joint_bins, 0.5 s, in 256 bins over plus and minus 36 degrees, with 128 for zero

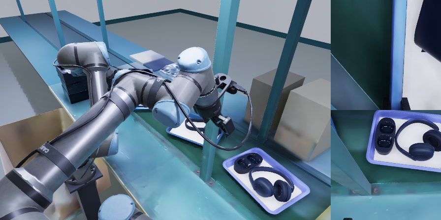R joints -73 -54 -112 -79 83 16, 369 -275 420, 46 -1 -89, -2 -100 0, 88. L joints -26 -129 -83 -63 69 9, 503 720 39, 31 -22 -93, 77 -52 38, 11. Camera -140 -644 905, 51 65 -56, 79 -62 0

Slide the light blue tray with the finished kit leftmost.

128 128 128 128 128 128 255 127 123 133 145 127 84 0
